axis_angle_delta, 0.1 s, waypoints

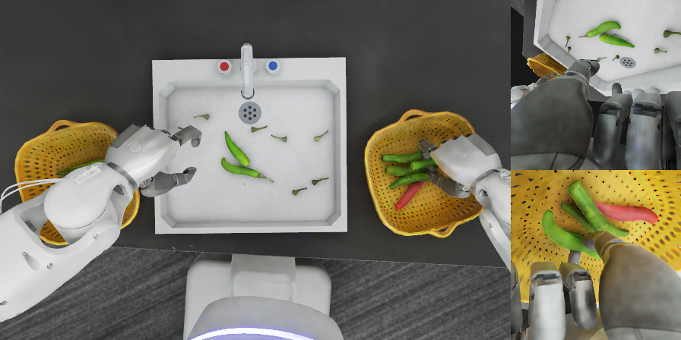R 440 -349 44, -2 2 -100, -98 -19 2, 11, tips -43 -84 192, -41 -102 191, -24 -75 101, -4 -76 95, 16 -83 86. L 444 118 156, -3 -37 -93, 100 -9 0, 36, tips -47 71 200, -45 114 199, -21 73 101, -1 75 98, 17 80 87. Camera 435 -1 856, -2 1 -100, 1 -100 -1

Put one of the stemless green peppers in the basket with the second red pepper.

right position: -0.1 0.0 -0.2; rotation: 0.13 0.62 -0.77 0.2; gripper: 3.8; thumb: -0.5 1.2 0.5; index: -0.4 -1.1 0.5; ring: 0.0 0.0 0.0
left position: 0.1 0.0 0.0; rotation: -0.43 -0.18 -0.88 0.2; gripper: 3.8; thumb: 0.0 0.1 0.0; index: 0.0 0.0 0.0; middle: 0.0 0.0 0.0
